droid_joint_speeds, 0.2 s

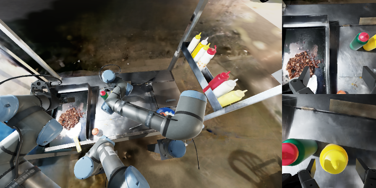R joints -36 -107 -90 -61 79 42, 529 110 222, 27 5 -96, 18 -98 0, 70. L joints -45 -53 -111 -84 70 40, 374 365 420, 49 1 -87, -1 -100 -1, 88. Camera 67 3 982, 46 -15 -88, -17 -98 8

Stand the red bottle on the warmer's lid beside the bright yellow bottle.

[0.00, 0.04, 0.10, -0.13, 0.00, 0.00, 0.20, 0.00, 0.00, 0.00, 0.00, 0.00, 0.00, 0.00]
